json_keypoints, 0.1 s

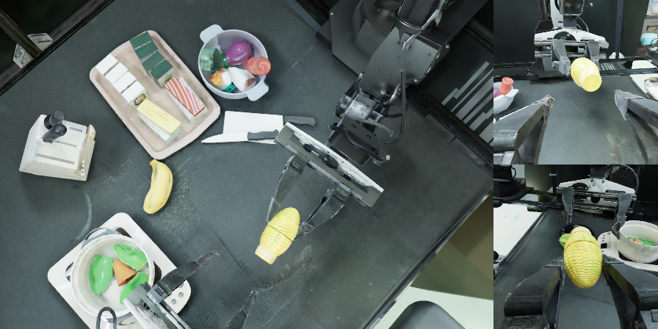R -103 -76 165, -17 98 -10, 98 18 10, 34. L -100 22 165, 1 -100 10, -100 -1 0, 60. Camera -98 -4 706, 15 -16 -97, -71 -70 1
{"right": {"points": [-82.9, -193.5, 177.0, -129.5, -80.6, 162.1, -76.5, -71.0, 167.3]}, "left": {"points": [-101.1, 141.7, 153.2, -140.4, 22.0, 164.5, -60.4, 22.5, 164.7]}}

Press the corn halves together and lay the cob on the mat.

{"right": {"points": [-68.2, -230.3, 171.7, -126.4, -124.9, 153.2, -87.1, -110.5, 160.0]}, "left": {"points": [-100.3, 169.7, 159.1, -140.0, 50.1, 171.4, -59.6, 50.5, 171.5]}}
